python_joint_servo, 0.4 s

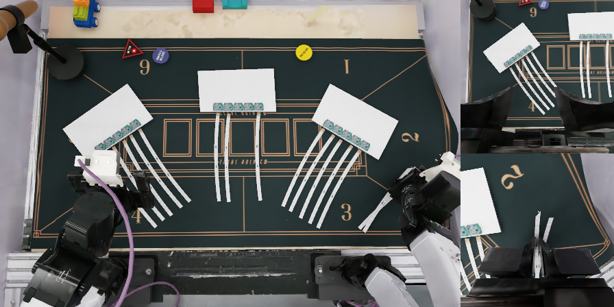R joints -31 72 19 3 7 8, 224 -457 18, 49 -44 -75, -66 -75 1, 8. L joints -24 44 33 -31 -18 -15, 235 250 149, 76 -1 -65, -1 -100 0, 93. Camera 209 17 813, 12 -1 -99, -1 -100 1
right.servo_j([-0.544, 1.264, 0.340, 0.059, 0.115, 0.146])
right.gripper.move(0.008)
left.servo_j([-0.413, 0.760, 0.582, -0.543, -0.318, -0.267])
left.gripper.move(0.093)

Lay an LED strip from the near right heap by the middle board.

right.servo_j([-0.544, 1.259, 0.350, 0.027, 0.104, 0.143])
right.gripper.move(0.001)
left.servo_j([-0.340, 0.620, 0.527, -0.573, -0.267, -0.213])
